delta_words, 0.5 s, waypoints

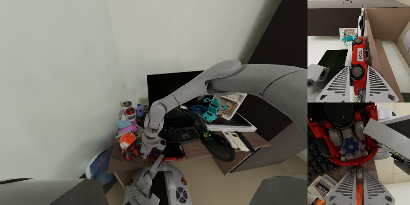R -65 625 297, -20 98 3, -14 0 -99, 20. L 42 603 261, 61 -1 79, 1 100 1, 51. Base. Camera 645, 0 55 84, 100 1 0

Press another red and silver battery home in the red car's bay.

R left 1 tipaway 0 close 20 L right 0 tipaway 0 close 39 B499500500
